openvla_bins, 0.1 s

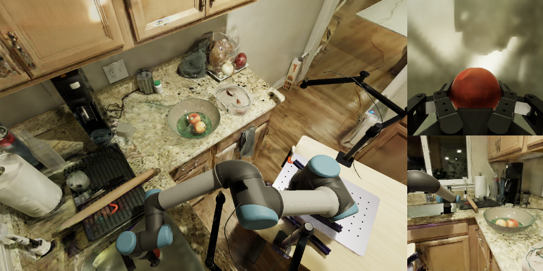R -232 550 1036, 17 57 80, -58 -60 55, 60. Camera 1017, 0 -59 -81

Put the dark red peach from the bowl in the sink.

129 131 132 128 128 128 180
